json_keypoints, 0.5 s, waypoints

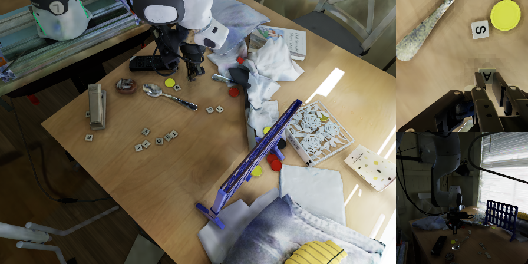R 404 237 34, -1 -2 -100, -97 24 1, 17. Camera 844 -68 676, -37 28 -89, 58 81 2
{"arm": {"points": [405.4, 239.7, 154.4, 421.5, 232.7, 34.2, 385.8, 241.5, 34.6]}}

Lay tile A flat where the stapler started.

{"arm": {"points": [401.1, 241.9, 136.4, 410.3, 239.4, 16.3, 390.7, 243.8, 16.4]}}
